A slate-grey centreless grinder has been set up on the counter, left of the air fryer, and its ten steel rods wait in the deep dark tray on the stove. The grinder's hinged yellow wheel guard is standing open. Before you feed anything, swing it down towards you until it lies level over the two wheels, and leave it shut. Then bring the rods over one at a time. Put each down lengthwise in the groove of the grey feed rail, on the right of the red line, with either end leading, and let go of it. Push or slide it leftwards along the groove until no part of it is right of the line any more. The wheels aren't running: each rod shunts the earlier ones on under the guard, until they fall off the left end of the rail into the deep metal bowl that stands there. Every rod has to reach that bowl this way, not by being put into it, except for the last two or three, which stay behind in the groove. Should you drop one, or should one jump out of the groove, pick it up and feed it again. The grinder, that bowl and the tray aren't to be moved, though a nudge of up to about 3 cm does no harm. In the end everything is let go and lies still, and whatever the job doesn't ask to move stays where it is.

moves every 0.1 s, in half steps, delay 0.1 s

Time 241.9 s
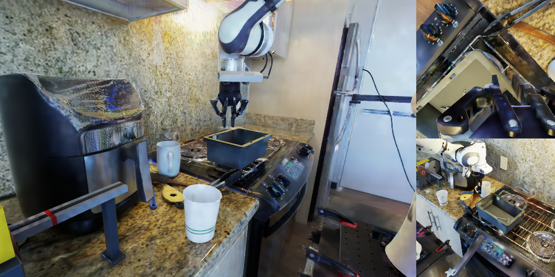C515 R521537436501600501400501491023e592429350

R577500675500528502500
R573498661498524500500
R566498648498522500500
R552496618498516500500e469540565
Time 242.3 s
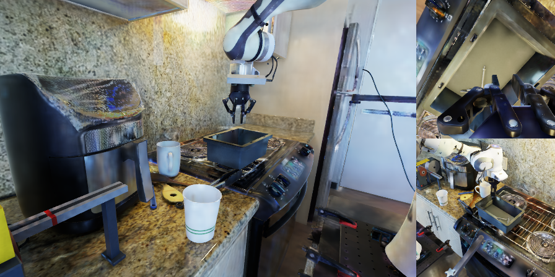C515 R533538460500600501400500508023e585434358

R540494595498512500500e478534556
R527492565498506500500
R517488544
R509486525
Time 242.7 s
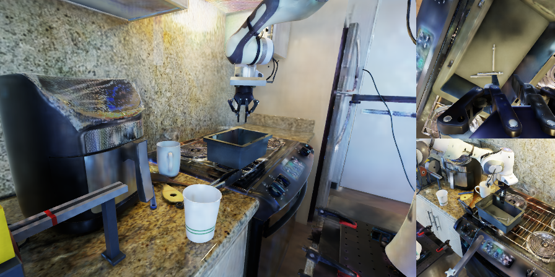C515 R538539472502600501401502515024e581439364

R505486513
R504486504
R506486503
R508486501
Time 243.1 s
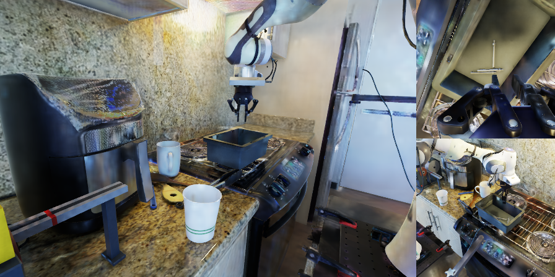C515 R538538474502600500401502514024e580440366

R506490501
R504494496
R501496494
R499496492
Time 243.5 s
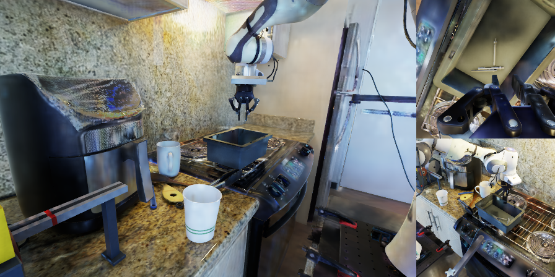C515 R539538475501600500401501513024e580440367

R499496492
R501496494
R503498494
R503500494
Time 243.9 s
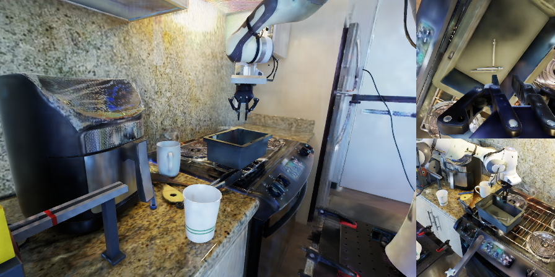C515 R538537475501600500401501513024e581440366

R503502494
R502504496
R502502498
hold
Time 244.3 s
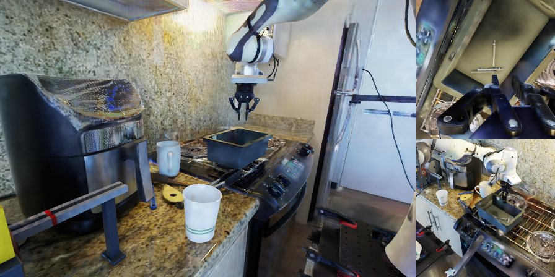C515 R539537474501600499401501513024e581439366

hold
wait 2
R500524498
R501548494
R501586490
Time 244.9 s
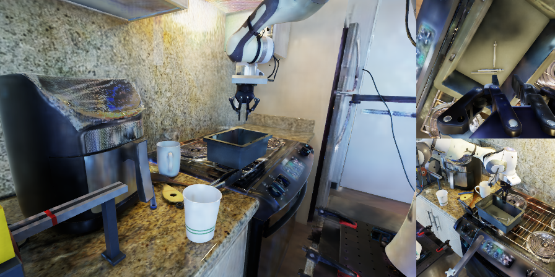C515 R539539473501600499401501513024e581439366

R499614490
R498628498
R499632506
R500624514
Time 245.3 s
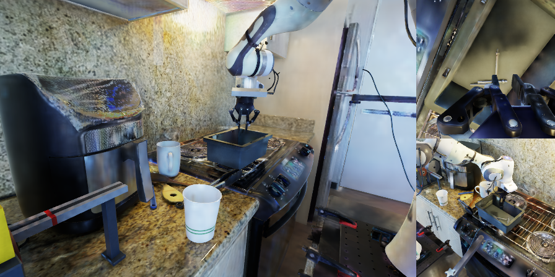C515 R539554469500600499401501514024e578441367

R500616518
R502592522
R502572522
R502552522
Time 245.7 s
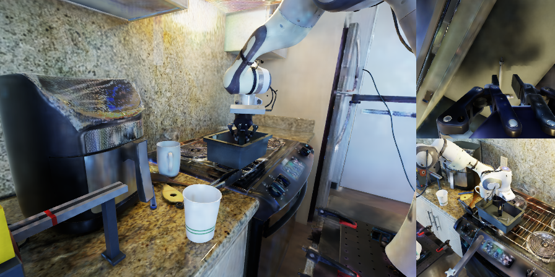C515 R539568469501600499401501514024e574446370

R500538522
R500534522
R500532520
R502534520
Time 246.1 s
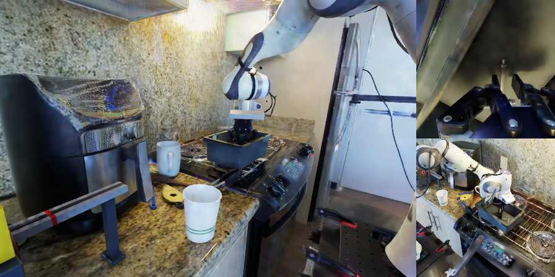C515 R539572469501600499401501514024e573448371

R502536520
R502532520
R502526520
R502520520
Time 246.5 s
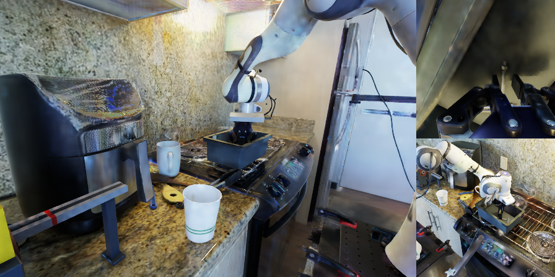C515 R539575469501600499401501514024e572449372

R500516520
R500512518
R498508516
R497504512
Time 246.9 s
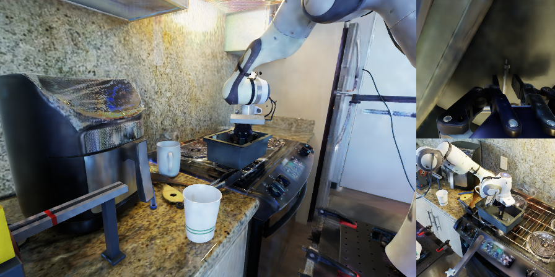C515 R539576471501600500401501513024e572450373

R495502506
R498502504
hold
hold
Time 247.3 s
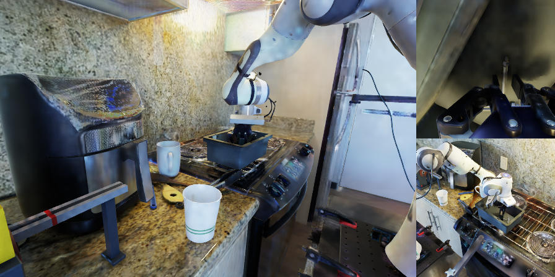C515 R539576472500600500401500513024e571451374

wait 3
R500502498500500500477
R500502498500500500477
R500502498500500500479
R504502498500502500488
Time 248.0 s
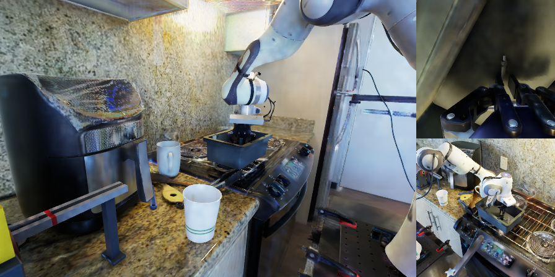C515 R538576472500600500401500513006e571451374

R506502499500502500495
R506502499500502500495
R506502499500500498495
R506502499
R506502499
R506502499
R506502499
R506482499
R508464499
R503422492
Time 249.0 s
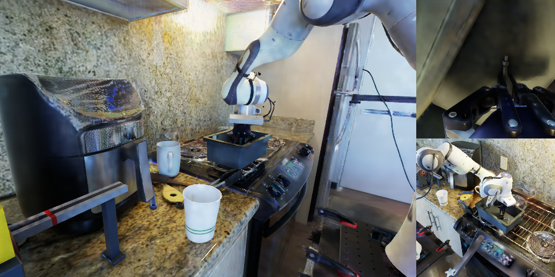C515 R538576472500600500401500513006e571450373

R496382483
R469344448
R449322414
R431332376498506502495
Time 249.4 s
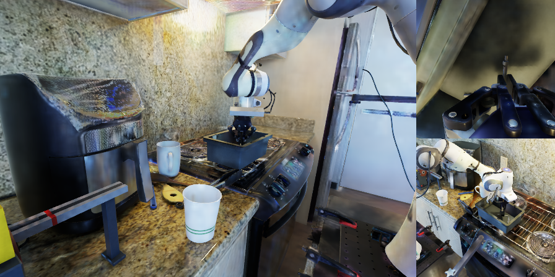C515 R536562471501600502401501512006e574445368

R428352347496510502495
R431392323496514502495
R436424314496516502495
R441450306496518502495
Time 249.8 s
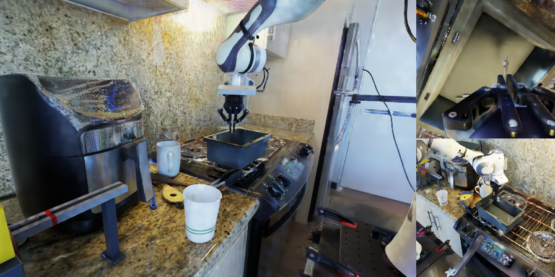C515 R522545452501600501401501516006e581435357

R443464307496520502495
R442468309498520502495
R438468310500520502495
R436468314502520504495
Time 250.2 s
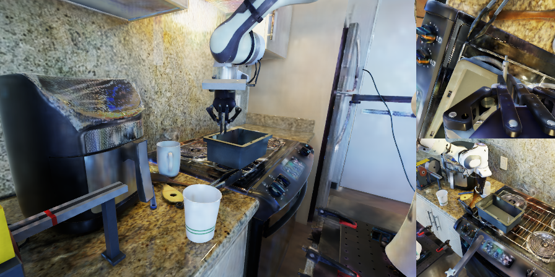C515 R511543426503600500403503524006e587430348

R433466318502520504495
R435466320502522504495
R437466324502522504495
R436468326502522504495
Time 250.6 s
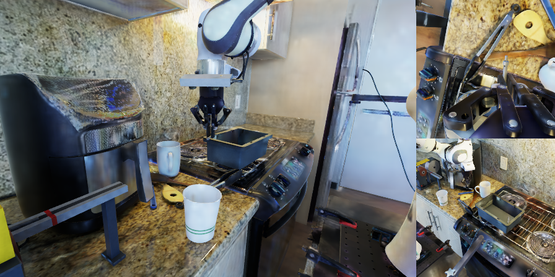C515 R498540399502600499406502533006e591427342

R436468328502522504495
R434472332502520502495
R431474336502520502495
R421476342502520502495
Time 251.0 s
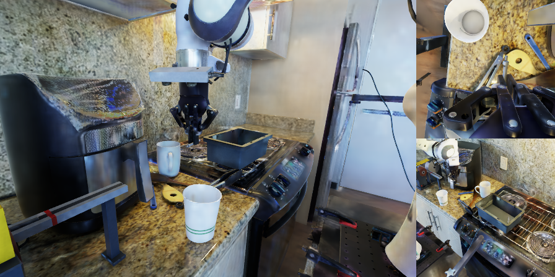C515 R487539373501600499409501541006e591427338

R410480349502522502495
R393490358502520500495
R382502362500520498495
R369512369500520498495
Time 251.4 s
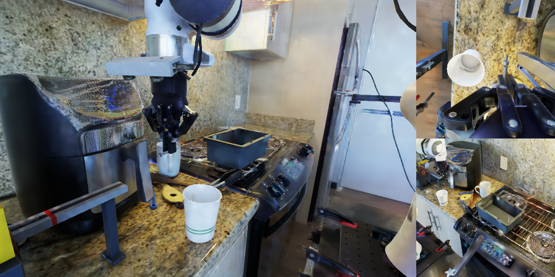C515 R473538351499600500412499548006e585429333

R363518374498520496495
R375520390498516496495
R388518403498514496495
R419516429498512496495
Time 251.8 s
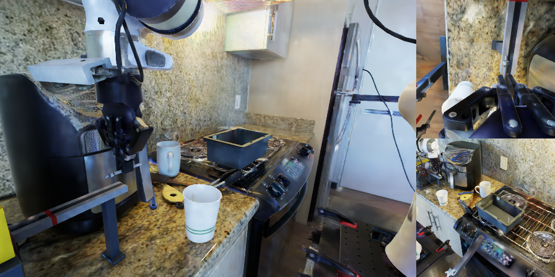C515 R456542334499600501415499553006e571436328

R444510446498510496495e447538490
R464506460498508498495e466526496
R475500469498506498495
R484496478
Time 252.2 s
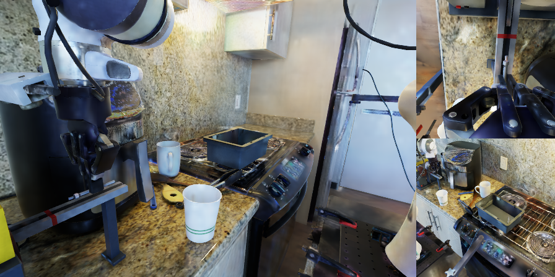C515 R449547327500600500416500555006e564441325

R488494483
R492490485
R495486487
R497484490
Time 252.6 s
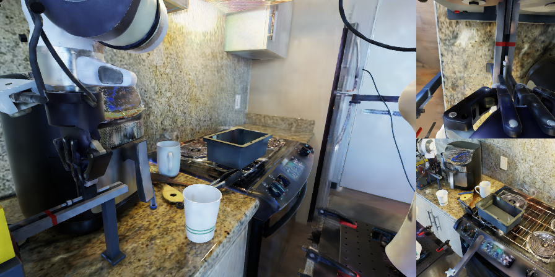C515 R447548326500600500416500555006e562443325

R499484492
R501484492
R501482492
R501484492
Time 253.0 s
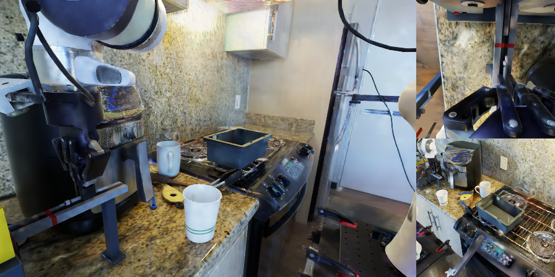C515 R447548326500600500417500556006e562443325

R502488496
R502494498
R504498502
R504500502
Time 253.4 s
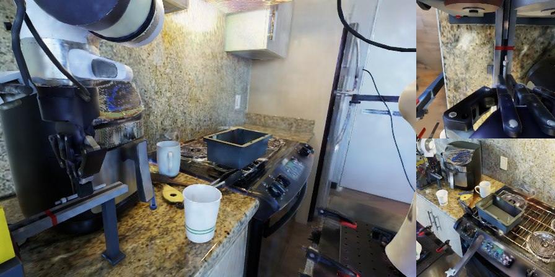C515 R447546325501600500418501557006e562443325

hold
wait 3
R502506500
R502512500
R502512500500500500514
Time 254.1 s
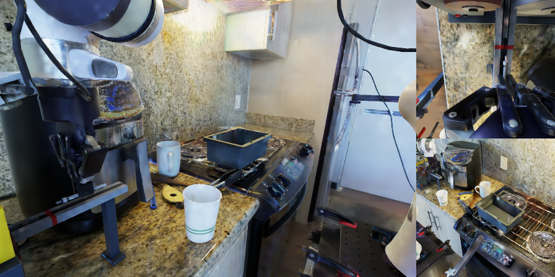C515 R447546325501600500417501556006e562443325

R502510500500500500512
R500510500500500500512
R500508500
R500508500
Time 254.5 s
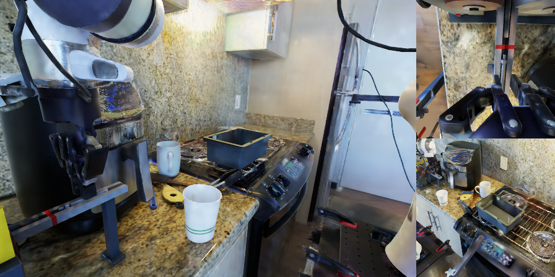C515 R447547325501600500417501556018e562443325

R500508500
R500508500
R498506500
R498504500
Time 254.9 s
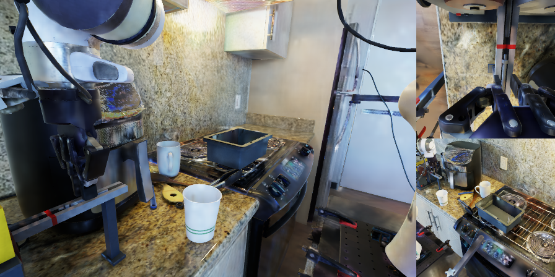C515 R448548325502600500417501556018e561443325

hold
hold
R498488502500500502538
R500478504500500502538
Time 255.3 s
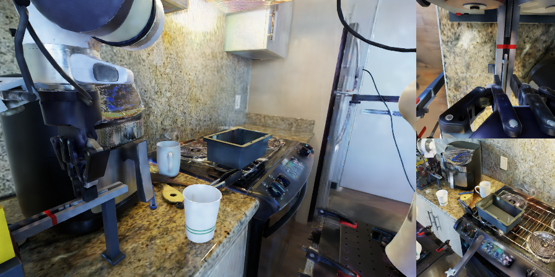C515 R448548325501600500417501556020e561443325

R512472519500472502536
R522466535502446500527
R540468557502404498518
R559472571503376494510
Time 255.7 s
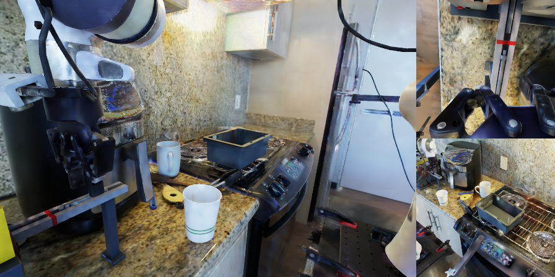C515 R448546329500600502408500539054e563442327

R570480574501362492500
R560484555501392492500
R563486553499384492500
R559492549501374492500
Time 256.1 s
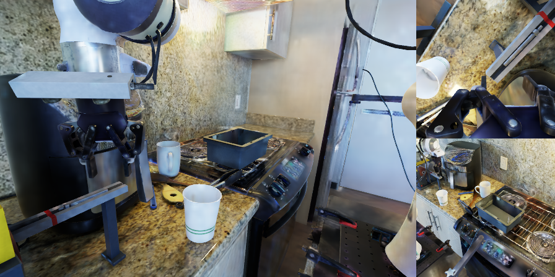C515 R454545339502600504402503481056e566439331

R559498549499356490500
R552502544499376492500
R540504535499398494500
R526504517500434496500
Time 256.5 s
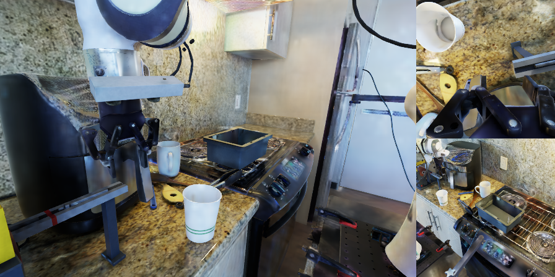C515 R460546346504600505431507428056e569437334

R516504504500462498500
R507504493500480500500
R503504490500488500500
R499504490500492500500
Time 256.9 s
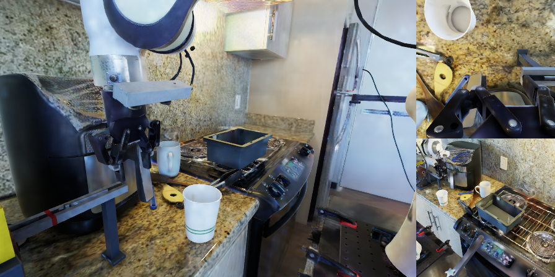C515 R461548345505600506441507419056e569437334

R495506491500492500500
R491508491500494502500
R489510489
R487510489
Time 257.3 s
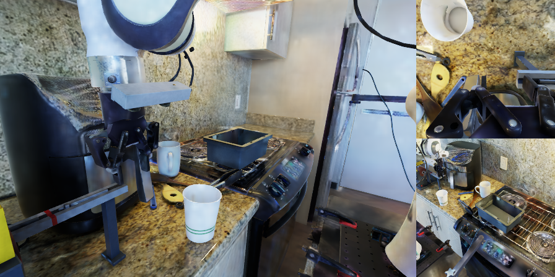C515 R461548343504600505442507419056e569437334

R487510487
R489506491
R490504495
R490504497
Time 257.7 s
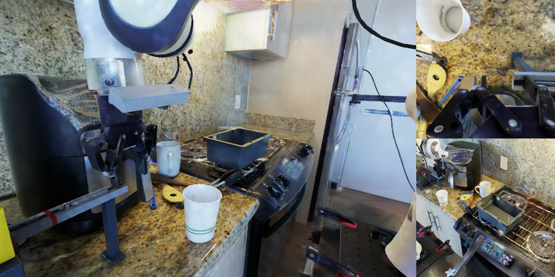C515 R460549342504600505443507418056e569437334

R492504499
R492504499
R494504501
R496504504
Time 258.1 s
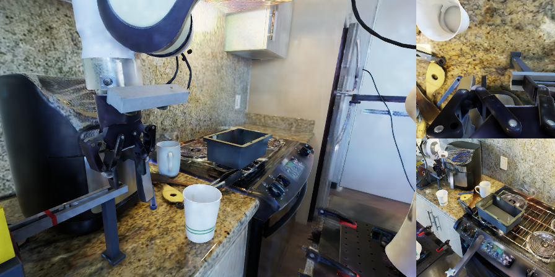C515 R459549341504600505444506418056e568437334

R498504504
R499504506
R499504506
R500504504
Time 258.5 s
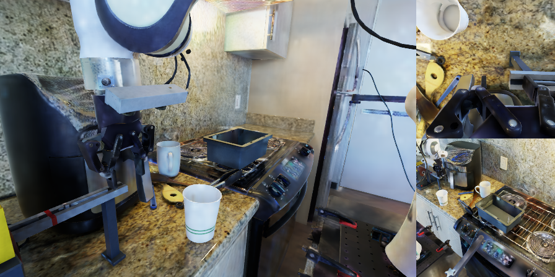C515 R459549341503600506444507418056e568438333

R500504504
R498508502
R496512498
R491512491
R488510485
R484508478
R483506474
R483510474
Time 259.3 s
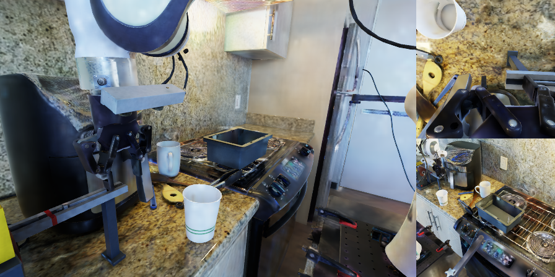C515 R457549339503600506445507417056e567438333

R485508472
R487508472
R489510471
R491510469
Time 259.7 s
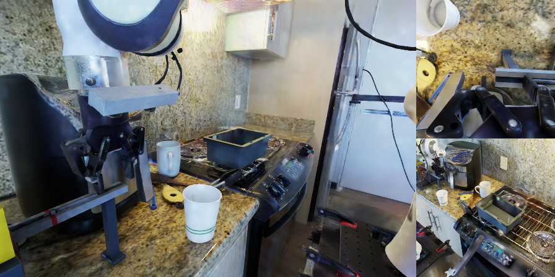C515 R454549336502600506445506417056e565440332

R491508469501504494500
R492508467501504494500
R490508467499504494500
R490510467
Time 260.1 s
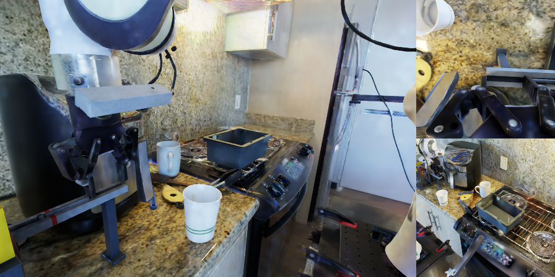C515 R452549333502600507445507417056e564441331

R490504465498504496500e483514494
R486502460498504496500
R486500460
R490504463498504496500
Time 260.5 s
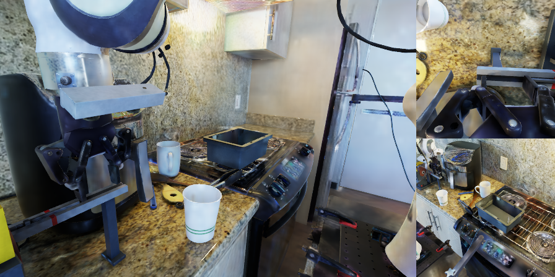C515 R450549330502600507445507417056e562442330

R492506467499504494500
R492508467499504494500
R492508467498504496500
R492508465
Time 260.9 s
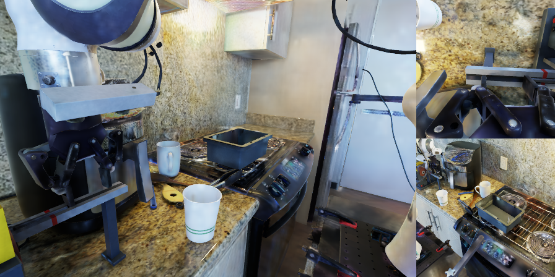C515 R448549326502600507445507417056e560444328

R492508465
R492510467498504496500
R493510469499504494500
R495510471499502494500
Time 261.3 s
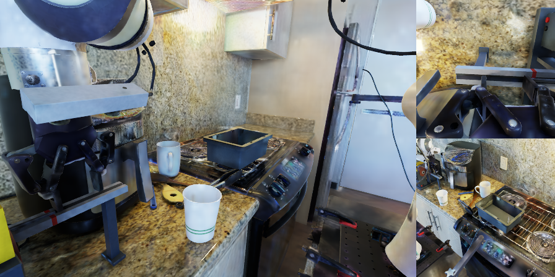C515 R446549323502600507445507417056e559446327

R493510469499504494500e482518496
R492512467499504494500
R493512469498504496500
R498512478498504496500
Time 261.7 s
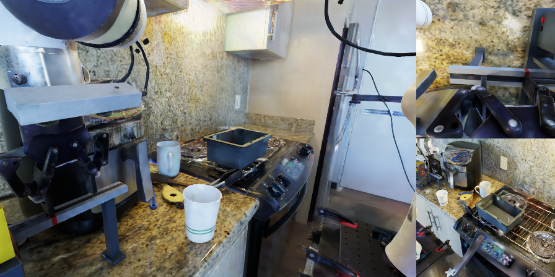C515 R444549321502600507445507417056e557447327

R500512480498504496500e488512499
R500512480498504496500
R504512484498504496500
R500500500500500500500
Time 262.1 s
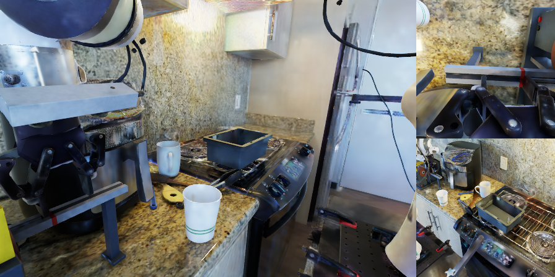C515 R443549320502600507445507417056e557447326

hold
hold
hold
hold
